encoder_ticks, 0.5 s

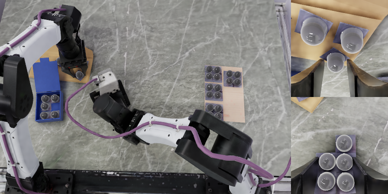R joints 64 121 65 19 29 19, 292 116 33, 75 41 -51, 48 -88 1, 50. L joints -10 125 93 -57 -2 -24, 380 231 28, 4 2 -100, 23 -97 -1, 34. Camera 15 -10 833, 33 0 -94, 3 -100 1
2773,3421,2788,2266,2383,2264,50,1940,3467,3104,1404,2024,1780,34

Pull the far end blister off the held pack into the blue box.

2773,3421,2788,2266,2383,2264,45,1891,3431,3218,1245,2035,1658,34
